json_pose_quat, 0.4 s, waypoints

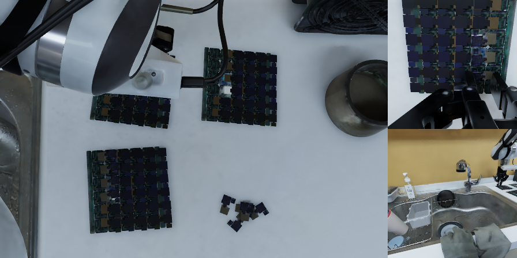R 714 -198 20, 0 0 -100, 12 99 0, 22. Camera 453 -208 699, 23 -13 -97, -3 -99 12
{"arm": {"position": [0.714, -0.198, 0.020], "rotation": [0.001, -0.061, -0.998, 0.000], "gripper": 0.022}}

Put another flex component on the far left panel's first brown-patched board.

{"arm": {"position": [0.714, -0.197, 0.020], "rotation": [0.001, -0.059, -0.998, 0.000], "gripper": 0.036}}
